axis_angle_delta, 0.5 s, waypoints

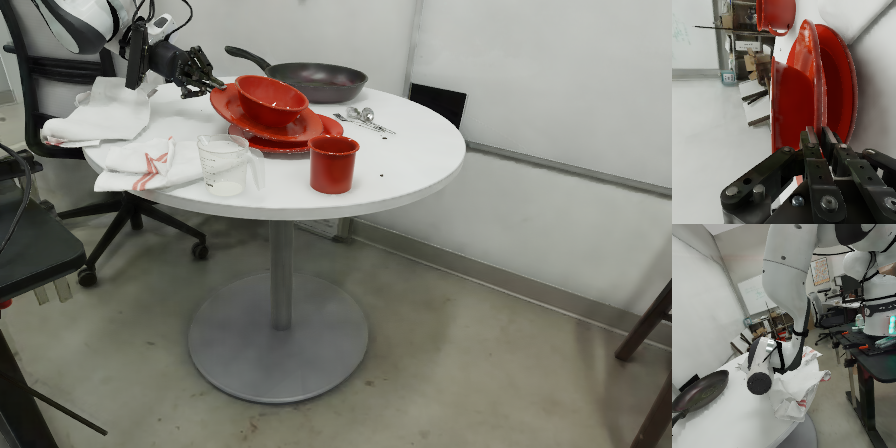R 633 6 88, 32 -89 -32, -12 30 -95, 11. Camera -1 -801 357, 70 50 -52, 62 -78 7

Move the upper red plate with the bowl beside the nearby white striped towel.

position: -0.4 -0.3 1.1; rotation: -0.33 -0.78 -0.53 1.3; gripper: 0.0
